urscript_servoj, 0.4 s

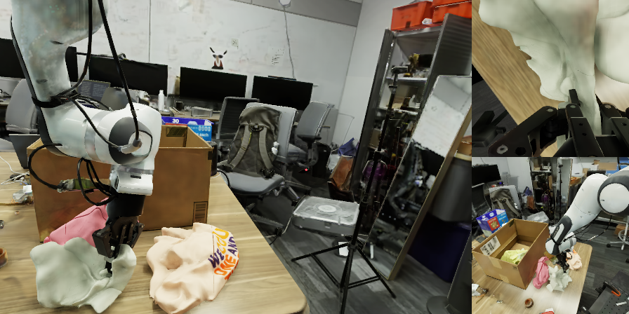R joints 9 30 -7 -126 10 139 95, 461 29 60, -30 6 -95, 93 -18 -31, 11. Camera 15 -262 465, 95 11 -28, 14 -99 10
servoj([0.1580, 0.5292, -0.1195, -2.2070, 0.1686, 2.4247, 1.6556])
rq_move(222)

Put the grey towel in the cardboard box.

servoj([0.1629, 0.4865, -0.1265, -2.2176, 0.1597, 2.3894, 1.6637])
rq_move(255)
